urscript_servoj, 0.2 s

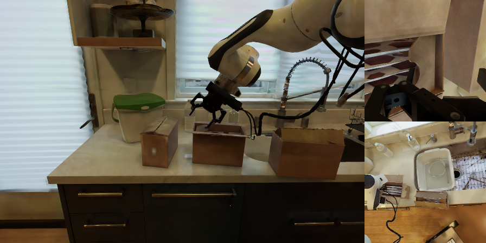R joints 8 12 -21 -106 43 130 8, 687 -45 176, 38 38 -84, 59 60 54, 88. Camera 53 462 434, 79 -53 -30, -55 -83 0
servoj([0.1410, 0.2111, -0.3588, -1.8569, 0.7436, 2.2701, 0.1386])
rq_move(0)

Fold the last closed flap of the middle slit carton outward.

servoj([0.1260, 0.2504, -0.3362, -1.8675, 0.8359, 2.3084, 0.0654])
